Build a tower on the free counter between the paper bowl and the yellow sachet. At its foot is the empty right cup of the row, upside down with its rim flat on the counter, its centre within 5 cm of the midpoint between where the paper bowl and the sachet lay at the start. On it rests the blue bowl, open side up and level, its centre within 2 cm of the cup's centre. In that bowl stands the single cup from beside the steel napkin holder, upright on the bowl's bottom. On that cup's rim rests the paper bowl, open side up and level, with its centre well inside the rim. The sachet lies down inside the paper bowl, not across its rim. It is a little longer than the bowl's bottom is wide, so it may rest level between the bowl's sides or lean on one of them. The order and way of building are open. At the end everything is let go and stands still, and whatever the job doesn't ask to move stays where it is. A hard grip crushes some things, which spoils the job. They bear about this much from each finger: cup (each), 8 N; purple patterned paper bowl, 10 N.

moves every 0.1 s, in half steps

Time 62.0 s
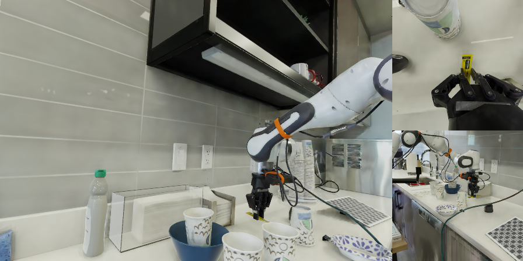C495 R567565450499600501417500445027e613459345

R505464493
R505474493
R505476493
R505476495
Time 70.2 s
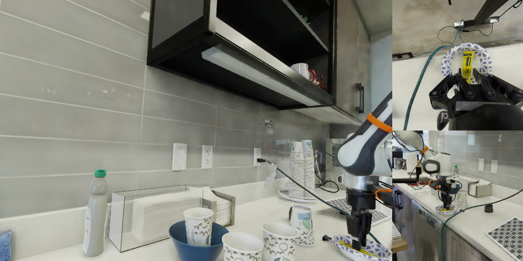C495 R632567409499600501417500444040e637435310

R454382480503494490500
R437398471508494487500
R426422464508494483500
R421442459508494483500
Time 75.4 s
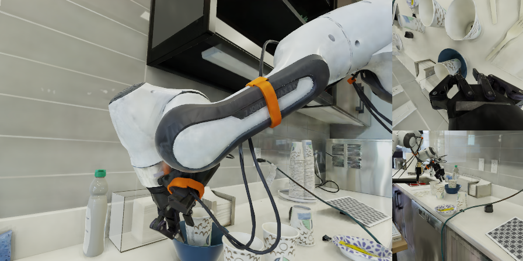C495 R497551372533582546455557431040e587457319

R468496516517504492500
R474492517515504494500
R480490517515506494500
R481488518515506494500
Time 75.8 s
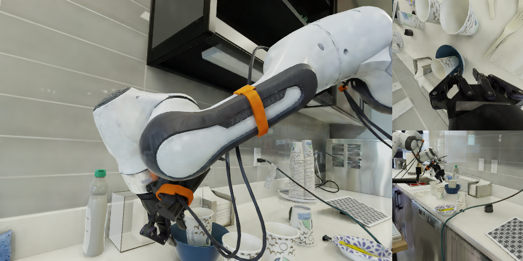C495 R493553372533581548456558431040e583461319

R483488518515504494500
R482490516515504494500
R488488517515504494500
R494484517515504494500
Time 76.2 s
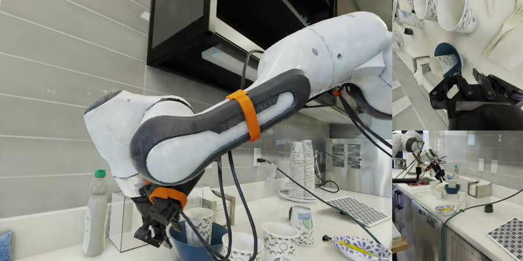C495 R490554372534581548457559432040e581464319

R498482518515504494500
R502480518515506496500
R502480518513506496500
R504480519513506496500
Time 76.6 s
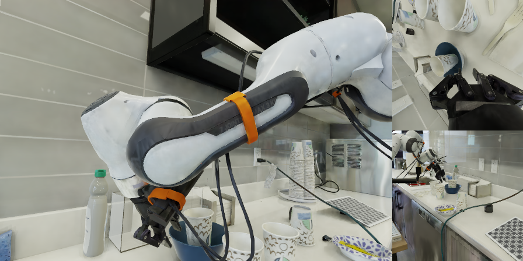C495 R490553373535579550457561433040e580465319

R500484514511504495500
R499490508508504497500
R498496502
hold
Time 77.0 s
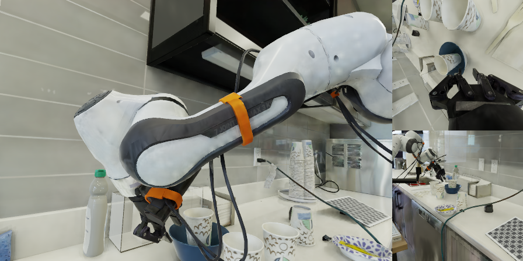C495 R490552374537576553457564437040e579466318

hold
hold
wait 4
R511516510
R517532520
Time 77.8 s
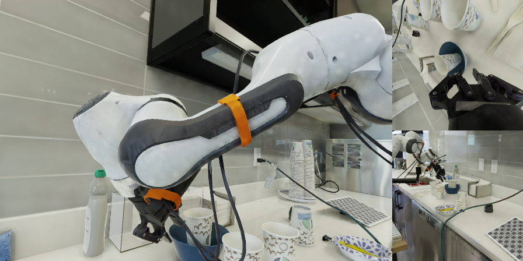C495 R490552374538576553457565437040e578466318

R528552534
R532568545
R529568542
R524560535499496504500
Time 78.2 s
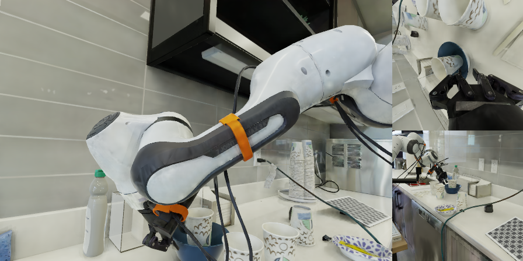C495 R495560380539576552457565438040e579468321

R514538518499496506461
R505522505499496506461
R500510498499496506463
R501504496499496506472
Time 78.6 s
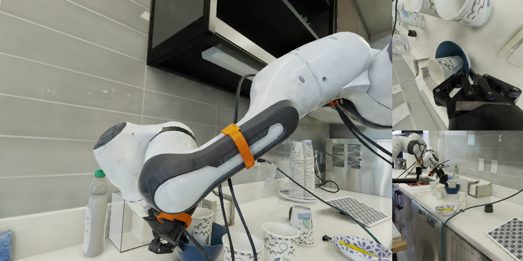C495 R496563382539576552457565437014e579468322

R501504496499496504481
R501504496499496504491
R503502496
R504504497
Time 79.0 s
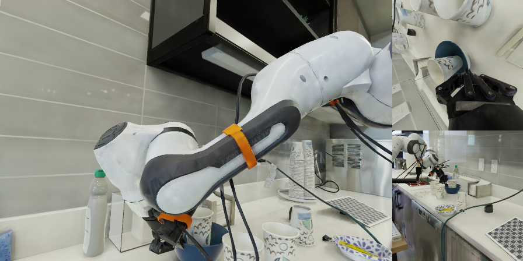C495 R496563382538576553457565437004e579468322

R504502499
R502502498
hold
hold
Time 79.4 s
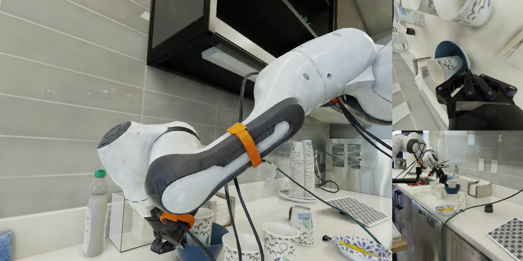C495 R496563382536577553457564436004e580466322

hold
R500482500
R500460500
R500430500
R500402498
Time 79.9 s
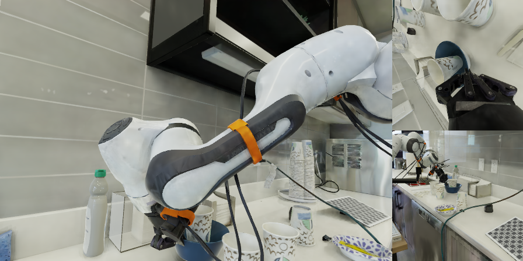C495 R496560383535577553456564437004e581465322

R503396496
R507400493
R507430491497502494497
R507456491497502494497
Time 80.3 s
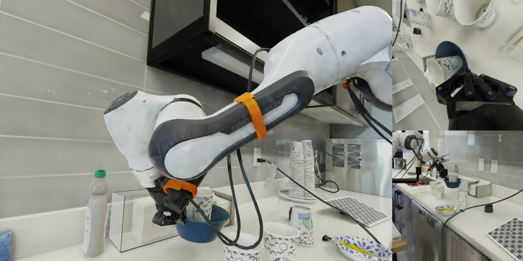C495 R496548383534577554455564438004e584461320

R505478491495502493497
R505486491495502493497
R505488491495502493497
R505486491495502493497
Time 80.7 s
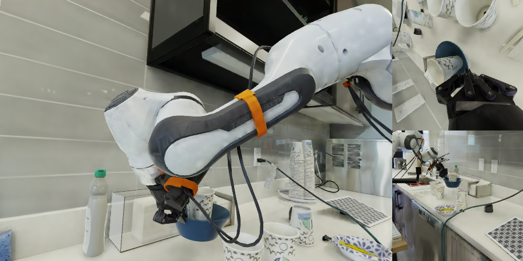C495 R496548383535577554456564437004e584460319

R503486492497502494497
R499488496
R496492497
R494500499
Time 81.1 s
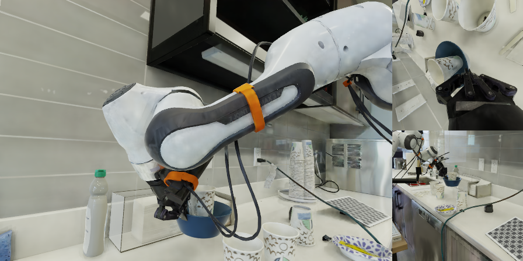C495 R497545382537577553457564437004e584460319

R496504501
R496508503
R497508504
R497504504
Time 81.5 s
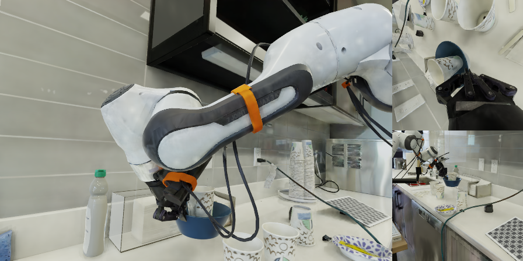C495 R496546382537577552457564436004e584461319

hold
hold
hold
hold
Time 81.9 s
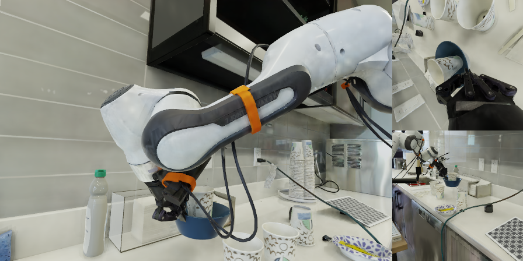C495 R496546382537577552457564437004e584461319

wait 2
R525492509
R548486519
R573480526
R595474529
R605472528
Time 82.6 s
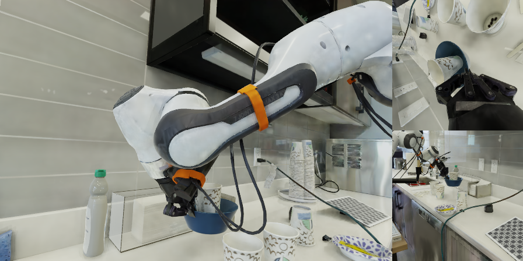C495 R503544387539576552457565438004e587458320

R609474527499496504497
R612476523499494504497
R612478519497494504497
R590486508497494506497
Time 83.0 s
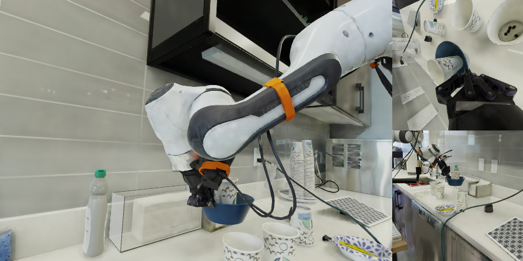C495 R517539393540575553457566438004e597450318

R590486508497496506497
R592486508499496506497
R599484513499496506497
R582488509499494506497
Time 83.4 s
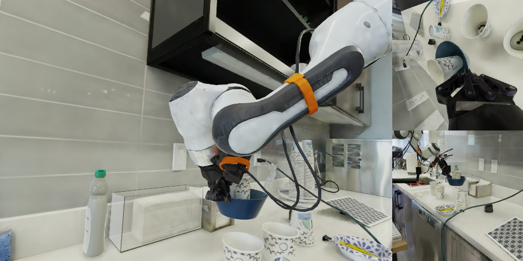C495 R528536397540575553457566438004e604444315

R586486509497494506497
R587486510497494506497
R597486513497496504497
R580490507499496506497
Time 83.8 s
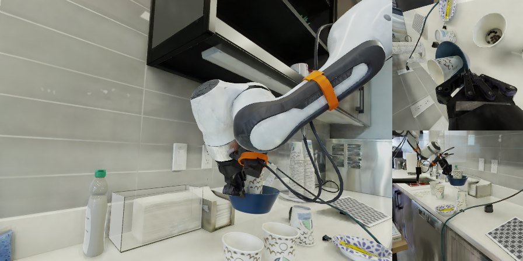C495 R539533401540575553457566438004e611440312

R582490507499496506497
R586490507499494506497
R593488510499494506497
R580490507499496506497
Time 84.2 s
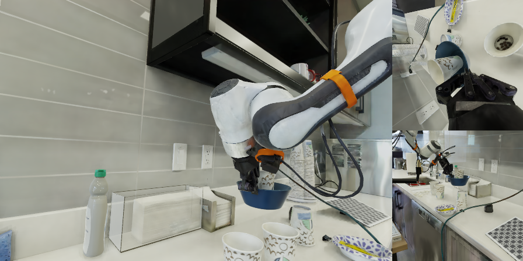C495 R550531405540575553457566438004e617437308

R582488507499496506497
R584490507499494506497
R591490510499494506497
R576494504499494506497
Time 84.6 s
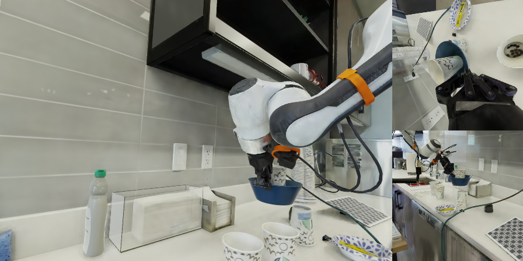C495 R561528409540575553457566438004e623435304

R578492506499494504497
R580492507499494504497
R589490512499494504497
R574494508501494504497
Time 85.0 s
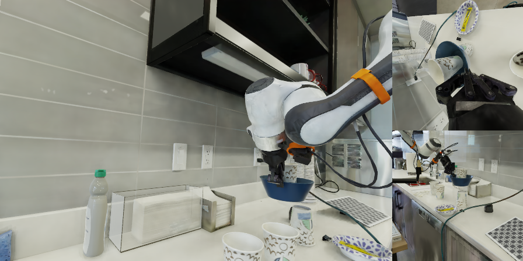C495 R573526412540576552457565438004e627434300

R572500508501494504497
R564506505503494504497
R560508504503494504497
R556508503504494503497
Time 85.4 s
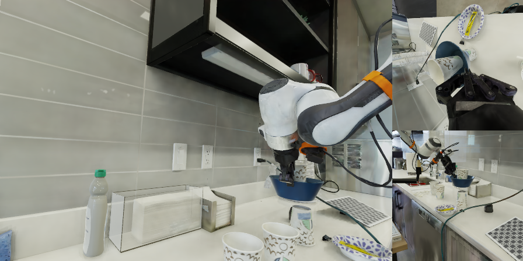C495 R582526415540576551456565438004e631433298

R548506502504492503497
R533504498504492503497
R521512497504492503497
R515518494504492503497
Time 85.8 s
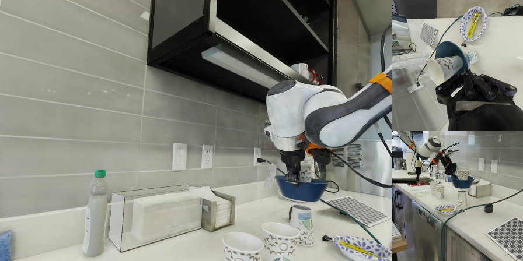C495 R586526416539576551456565438004e632433297

R513522494504492501497
R513524496504494503497
R511526495506494503497
R510526497506494503497
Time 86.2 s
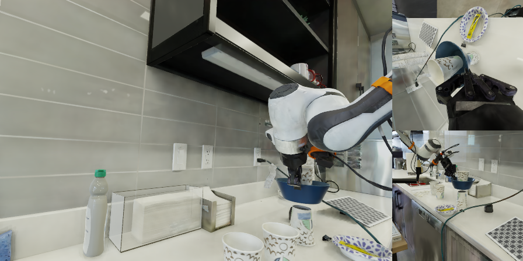C495 R587528416539576552457565437004e632433297

R508524497506496503497
R506520497505496505497
R502514498505496505497
R502512498505496505497
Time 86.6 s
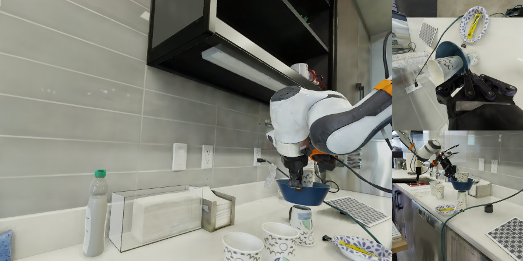C495 R588529416539576552458565437004e633433297

R502512498505496505497
R503512496503496504497
R503510494
R503504494
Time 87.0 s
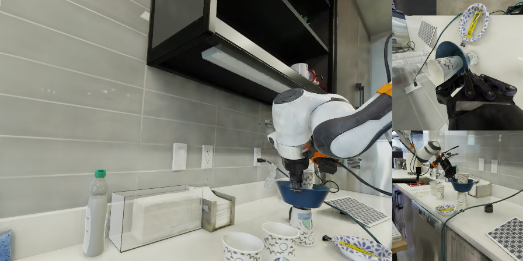C495 R588531416537576553457565437004e633433297

R501498494
R501494496
R501494496
R500496498
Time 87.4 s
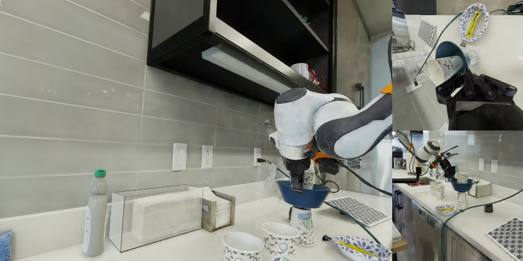C495 R588531415537576554457565437004e633433296

hold
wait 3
R500508502
R500514502500502498497
R498518502
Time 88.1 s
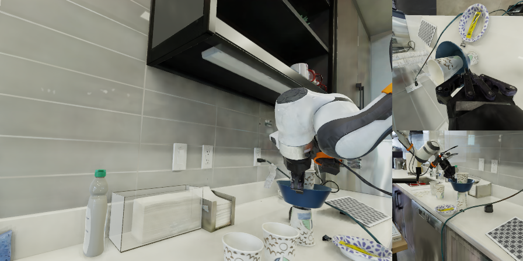C495 R589531415537576554457565437004e633433295

R498522502
R497524504
R497518506
R495514507
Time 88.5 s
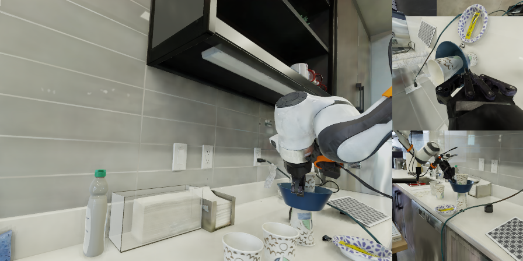C495 R589533415538575554457566438004e633433296

R495510507502500500530
R495508507502500502530
R495506507500500502529
R495508505500500502519
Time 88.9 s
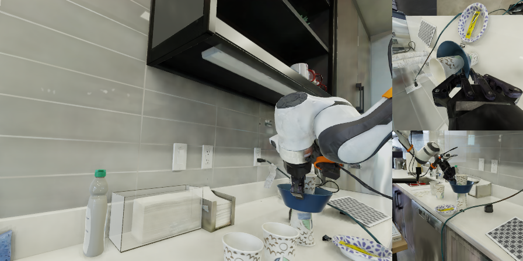C495 R589533415537575554457566438027e633433296

R496508503500500500511
R496506503
R496504503
R497502504
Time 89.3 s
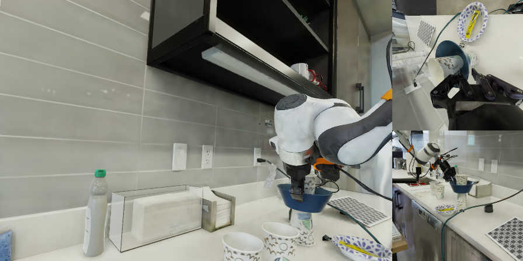C495 R588535415537575554457566438033e632433297

R497498504
R497496504
R497496504
R498496502
hold
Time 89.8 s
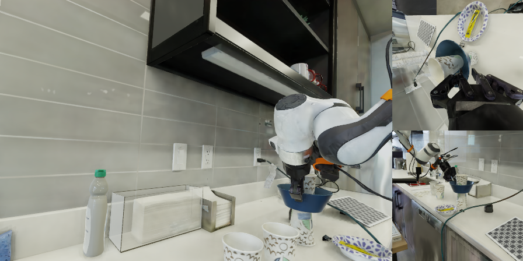C495 R588534415537575555457566438033e632433297

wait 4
R494484487
R485468476
R480450455
R482436435500506498500
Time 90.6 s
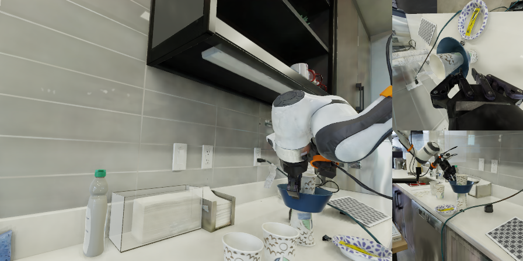C495 R585531414537574556458567439033e632433296

R509458416503518492500
R535484406508528489500
R541504423507526491500
R553536434505522493500
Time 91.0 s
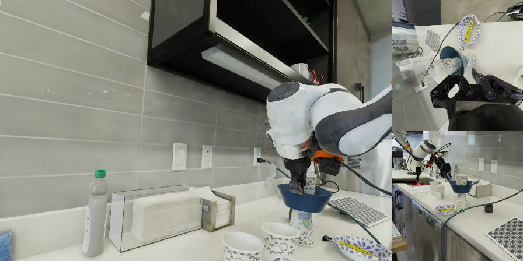C495 R586528405545570555455571446033e633432291

R566552446505520493500
R573558453505518493500
R576566458505516493500
R577570464505514493500
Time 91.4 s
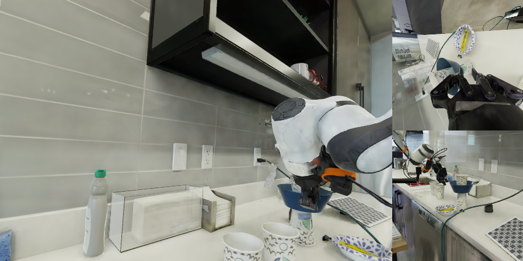C495 R593537400551568553453573451033e633432291

R575570470505512493500
R572574473503510494500
R568578475503508496500
R562578476502506498500
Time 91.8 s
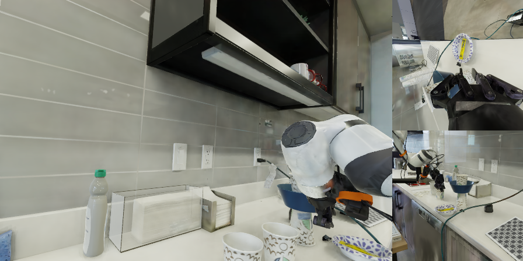C495 R603547397557564552453577456033e632433294

R558572477
R551564481502504500500
R545552484
R536544485
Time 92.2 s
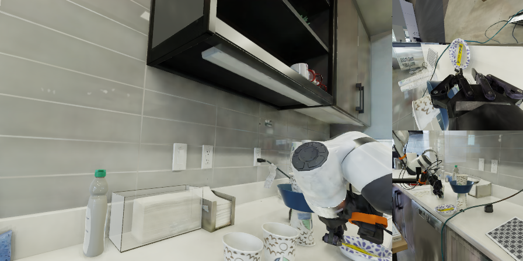C495 R609556395558563552454578458033e630433297

R530536486500504502500
R526530487
R524526489
R523524491
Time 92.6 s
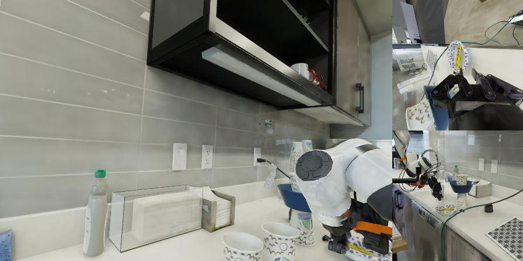C495 R611559394559562551453578459033e630433299

R524524489
R524522489
R522520489
R520516489
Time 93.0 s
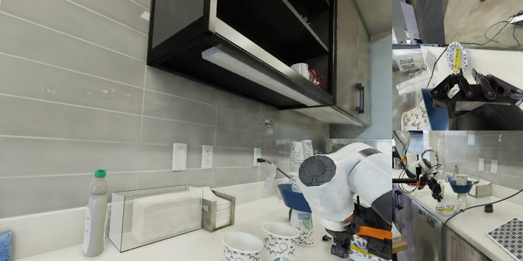C495 R613562394559562551453578459033e629433300

R515512490
R513508490
R513506492
R513506492
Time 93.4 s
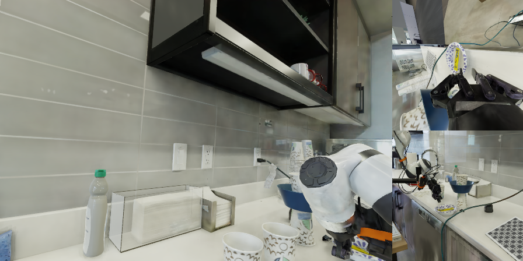C495 R613562394559562551453578459033e629433301

R513506492
R511504491
R507500493
R505496495
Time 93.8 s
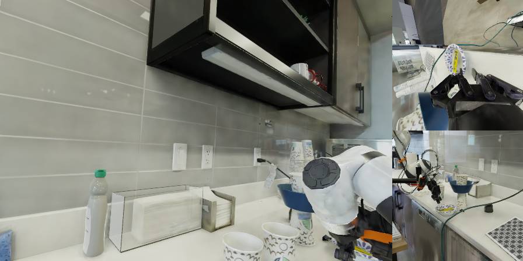C495 R615564393559564550452577458033e629433301

R502494498
R500492498
R500494500
hold
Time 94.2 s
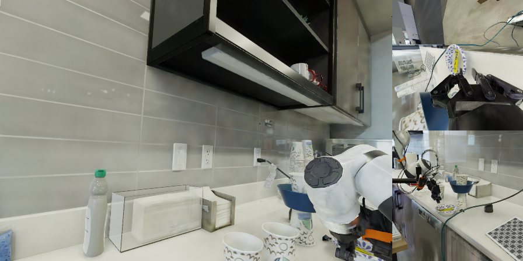C495 R615563393559563551452577459033e630433300

hold
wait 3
R509510505
R520520513
R528528518
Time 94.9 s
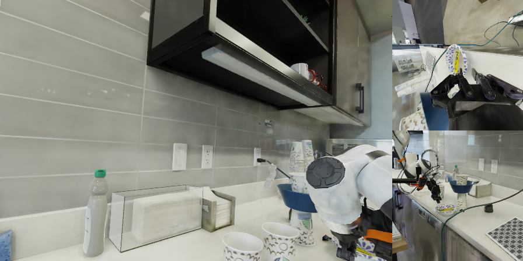C495 R616563394558563551453578458033e630433300

R530534520
R527538522
R523538523
R519536523500504500489
